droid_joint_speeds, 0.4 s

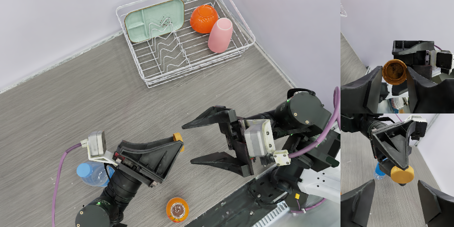R joints 22 43 33 14 -54 -22, 198 -84 295, 24 97 4, 87 -23 43, 69. L joints -45 81 36 61 20 -74, 227 -49 294, 40 -88 24, -41 7 91, 38. Camera 142 8 758, 28 -18 -94, -53 -85 0

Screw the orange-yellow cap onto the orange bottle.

[0.10, 0.07, 0.02, 0.03, 0.12, 0.00, 0.20, 0.00, 0.00, 0.00, -0.01, 0.00, 0.00, 1.00]
